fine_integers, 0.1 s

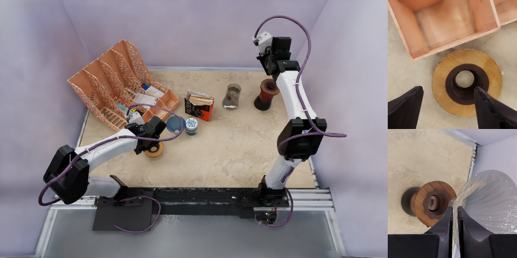R 510 -338 287, 82 -13 -56, 22 -82 52, 5. L 226 214 81, 50 32 -81, 56 -83 2, 59. Camera -187 4 955, 49 -1 -87, 0 -100 1
50957,-33837,28709,23935,6378,12056,536,22611,21389,8140,-27114,-8412,-8978,5904

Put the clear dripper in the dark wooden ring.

51845,-33378,26758,24263,6674,11820,0,21891,21966,6379,-27046,-8255,-8594,5940
